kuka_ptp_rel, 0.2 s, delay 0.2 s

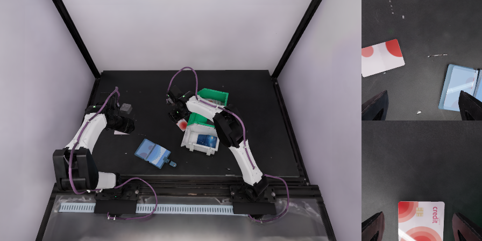R joints 41 134 107 -44 1 2, 397 39 39, 25 20 -95, 63 -77 0, 62. L joints 3 78 55 -51 11 16, 281 284 126, 29 -18 -94, -28 -96 10, 66. Camera -182 -3 965, 51 3 -86, 2 -100 -2

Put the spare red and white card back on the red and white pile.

R: PTP_REL {A1 -0.01, A2 0.34, A3 -0.54, A4 0.05, A5 -0.05, A6 -0.01}
R: GRIP(62.0)
L: GRIP(65.8)
